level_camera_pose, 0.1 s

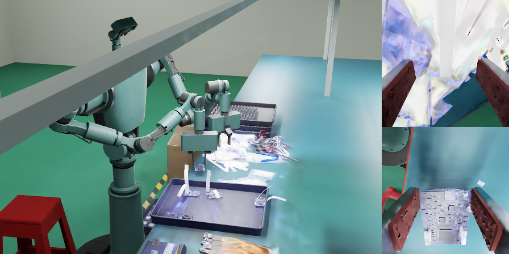R 35 815 1769, 0 100 0, 100 0 6, 40. L 155 796 1958, 0 100 0, -88 1 -47, 47. Camera 852, 0 34 94, 100 0 0
R509704692500600500600500506040 L539699740500600500412501453047

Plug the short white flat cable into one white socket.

R508703690500600500596500530000
